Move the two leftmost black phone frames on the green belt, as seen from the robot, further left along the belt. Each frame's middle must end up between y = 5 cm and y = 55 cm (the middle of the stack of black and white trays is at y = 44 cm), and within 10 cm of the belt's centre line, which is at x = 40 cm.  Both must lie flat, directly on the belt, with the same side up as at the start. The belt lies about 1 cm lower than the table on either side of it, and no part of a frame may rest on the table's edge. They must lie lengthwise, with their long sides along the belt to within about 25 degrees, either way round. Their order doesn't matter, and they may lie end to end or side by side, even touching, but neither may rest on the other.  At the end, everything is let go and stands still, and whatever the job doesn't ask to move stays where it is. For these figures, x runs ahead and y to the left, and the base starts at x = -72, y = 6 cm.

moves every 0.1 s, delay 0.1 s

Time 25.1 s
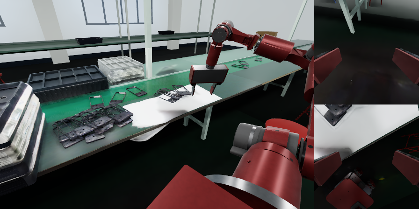C530 R557585421498596527600500508092e628526370 L330704247445566552568499573092e425661152 E452530

B515497522
B515497522
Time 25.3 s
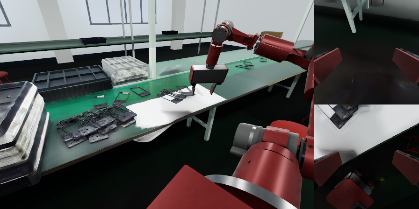C530 R559585425498596527600500508092e630525373 L331704251445566552568499573092e427660157 E452530

B515498522
B515498522
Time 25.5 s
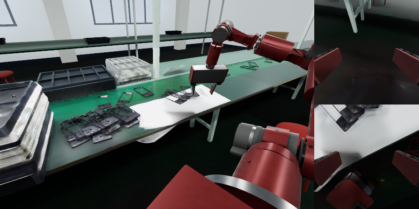C530 R560584426498596527600500508092e631524374 L333703252445566552568499573092e428659157 E452530

B515498522
B515498522
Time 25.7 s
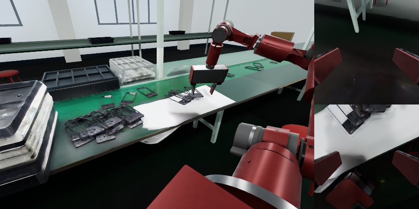C530 R556587425498596527600500508092e627528374 L328706252445566552568499573092e424663157 E452530

B515498522
B515499522
